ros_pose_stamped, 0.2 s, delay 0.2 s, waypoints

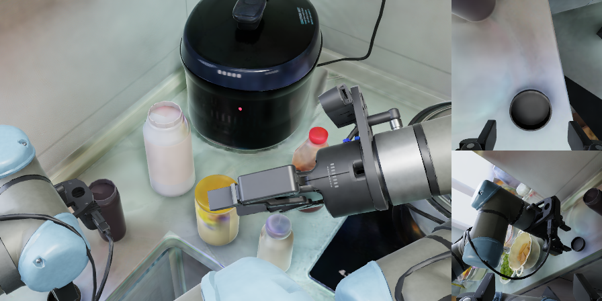R 229 -17 326, 10 91 -41, 46 -40 -79, 77. L 279 248 59, 0 0 -100, -79 -61 0, 71. Camera -119 -4 799, 67 -2 -74, -3 -100 0
right_pose: {position: {x: 0.2290, y: -0.0170, z: 0.3260}, orientation: {x: -0.821, y: -0.174, z: -0.168, w: 0.518}}
right_gripper: {position: 0.0766}
left_pose: {position: {x: 0.2792, y: 0.2485, z: 0.0594}, orientation: {x: -0.896, y: 0.443, z: 0.002, w: 0.001}}
left_gripper: {position: 0.0714}

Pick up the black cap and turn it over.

right_pose: {position: {x: 0.2291, y: -0.0170, z: 0.3260}, orientation: {x: -0.823, y: -0.171, z: -0.167, w: 0.515}}
left_pose: {position: {x: 0.2790, y: 0.2477, z: 0.0192}, orientation: {x: -0.894, y: 0.447, z: 0.000, w: 0.000}}
left_gripper: {position: 0.0712}
